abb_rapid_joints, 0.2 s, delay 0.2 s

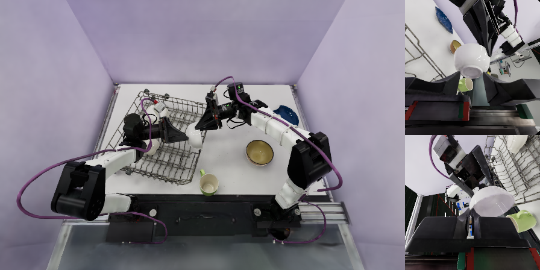R joints 27 100 80 -17 -69 58, 266 26 283, -18 96 -21, -2 -22 -98, 5. L joints -12 80 33 46 68 -56, 254 79 233, 17 -99 0, -54 -10 84, 65. Camera -111 12 857, 51 0 -86, 0 -100 0
T_ROB_R: MoveAbsJ [27.1,100.0,79.5,-17.4,-68.9,58.1], vmax, fine, tool0;
T_ROB_R: g_MoveTo 5.3;
T_ROB_L: MoveAbsJ [-12.2,79.9,33.3,45.5,67.9,-56.1], vmax, fine, tool0;
T_ROB_L: g_MoveTo 64.5;

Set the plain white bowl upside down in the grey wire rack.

T_ROB_R: MoveAbsJ [27.2,99.9,79.7,-17.4,-68.9,58.0], vmax, fine, tool0;
T_ROB_R: g_MoveTo 0.0;
T_ROB_L: MoveAbsJ [-12.5,79.8,33.5,45.2,67.5,-55.6], vmax, fine, tool0;
T_ROB_L: g_MoveTo 47.3;
